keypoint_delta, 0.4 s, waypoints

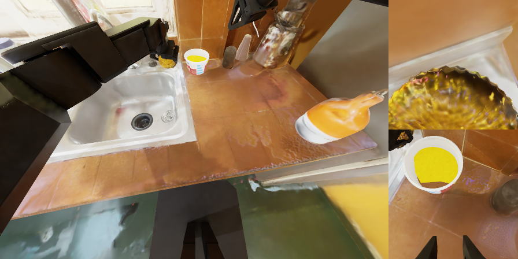R 121 126 443, -38 76 53, 81 0 58, 20. L -133 302 584, 7 87 49, 98 2 -18, 83. Base. Camera 328, 0 87 50, 100 0 0

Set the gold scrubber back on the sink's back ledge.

R499500499498499499505498504 L500503504487499503512499499 B500500500
